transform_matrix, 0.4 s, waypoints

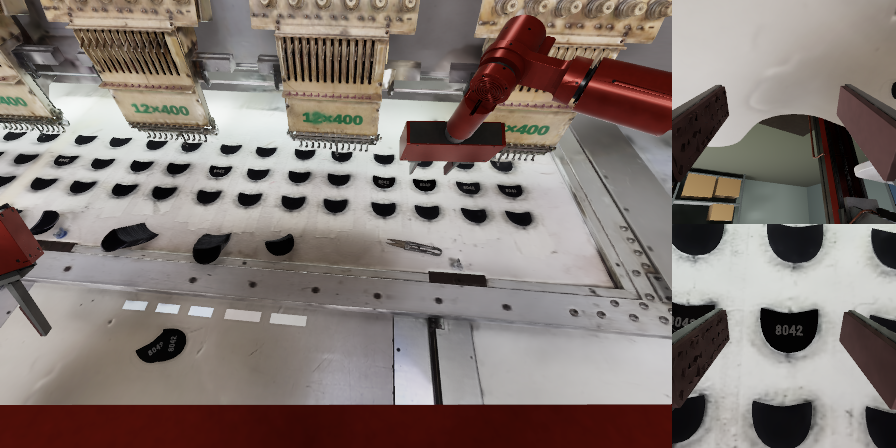R 643 -203 65, 47 -2 -88, -4 -100 1, 68. L 271 461 80, -46 -22 -86, 44 -90 0, 67. Base. Head 0 52. Camera 113 1 534, 62 0 -78, 0 -100 0
right matrix: 0.880 -0.040 0.474 0.643 -0.032 -0.999 -0.024 -0.203 0.474 0.006 -0.880 0.065; gripper: 0.068
left matrix: 0.771 0.444 -0.455 0.271 0.384 -0.896 -0.223 0.461 -0.507 -0.003 -0.862 0.080; gripper: 0.067
base: 0.000 0.000 0.000
head: -0.001 0.900

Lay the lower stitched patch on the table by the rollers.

right matrix: 0.881 -0.065 0.468 0.666 -0.053 -0.998 -0.038 -0.215 0.469 0.008 -0.883 0.023; gripper: 0.067
left matrix: 0.771 0.444 -0.455 0.271 0.385 -0.896 -0.223 0.461 -0.507 -0.003 -0.862 0.080
